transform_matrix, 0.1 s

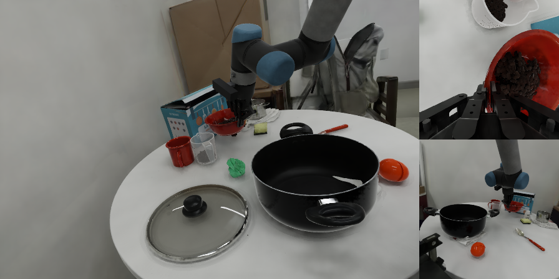R 719 -150 107, 35 -10 -93, 89 -26 37, 4. Camera 206 454 405, 69 -61 -40, -71 -67 -21
matrix: 0.282 0.892 0.352 0.719 0.959 -0.262 -0.103 -0.150 0.000 0.367 -0.930 0.107; gripper: 0.004

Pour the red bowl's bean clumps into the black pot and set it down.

matrix: 0.282 0.892 0.354 0.716 0.959 -0.263 -0.102 -0.154 0.002 0.368 -0.930 0.124; gripper: 0.000
